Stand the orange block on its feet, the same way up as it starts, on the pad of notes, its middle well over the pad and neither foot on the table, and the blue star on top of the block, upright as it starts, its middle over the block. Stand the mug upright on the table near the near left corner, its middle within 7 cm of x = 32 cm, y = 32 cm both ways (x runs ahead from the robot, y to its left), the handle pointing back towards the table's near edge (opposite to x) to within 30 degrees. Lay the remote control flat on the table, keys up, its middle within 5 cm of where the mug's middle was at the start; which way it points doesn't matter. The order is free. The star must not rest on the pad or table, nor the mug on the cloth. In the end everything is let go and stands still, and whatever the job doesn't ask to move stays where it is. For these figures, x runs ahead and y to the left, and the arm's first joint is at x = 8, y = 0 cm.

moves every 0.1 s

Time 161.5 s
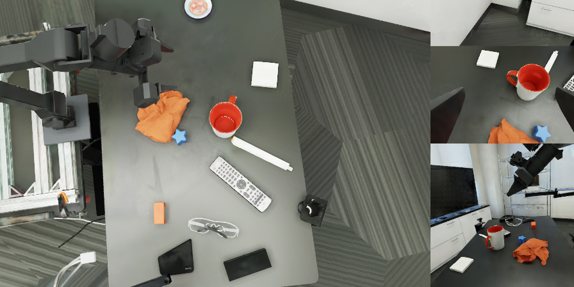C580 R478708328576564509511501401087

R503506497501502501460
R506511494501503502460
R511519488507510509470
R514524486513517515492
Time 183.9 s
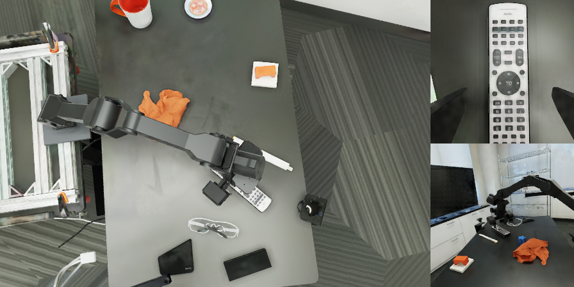C580 R519770268530592476435501424080

R505519497
R506525496500500500491
R505526496500500501491
R503517497499500501460
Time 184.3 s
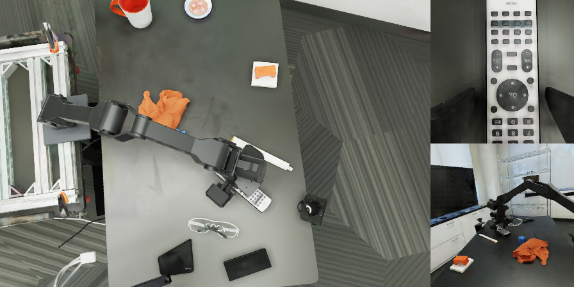C580 R521779267530592476435501424063

R501508499500500500466
R501502500500500500474
R500501500500500500487
R500500500500500500487
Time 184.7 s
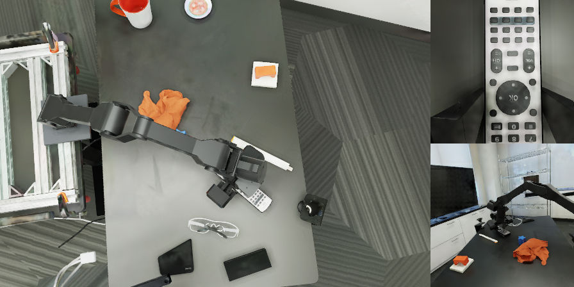C580 R521780267530592476435501424047

R500500500500500500487
hold
hold
R499492500
R500483500
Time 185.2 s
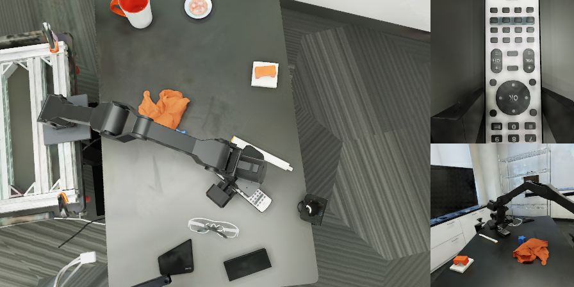C580 R521779267529593476435501424047

R499475504500499500490
R499469506500497499490
R495476527500494500490
R492484546500491500490
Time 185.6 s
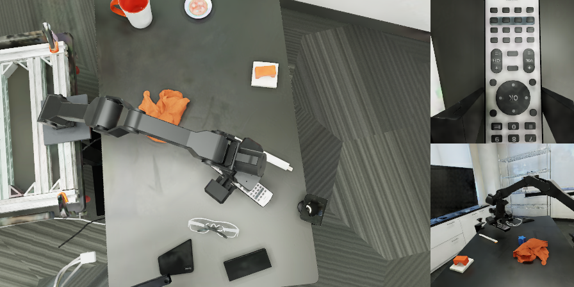C580 R520769273531592477439500420047

R490493562500488500490
R488497566500488499490
R488501568500488499490
R487503568500488500490
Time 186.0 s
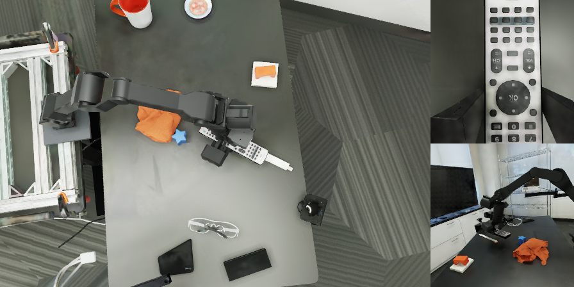C580 R515769300534592483454501411047

R489508559500489500490
R491510550500491499490
R494512530500495499490
R497512515
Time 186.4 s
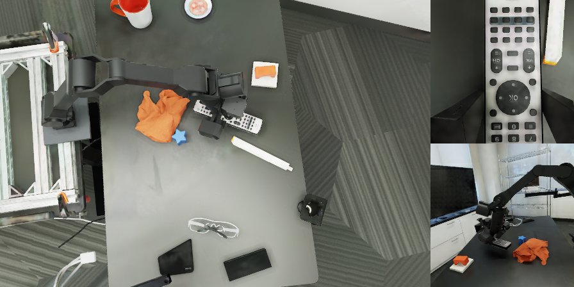C580 R512773317536592487464501407047

R500507504
R500502502
hold
hold
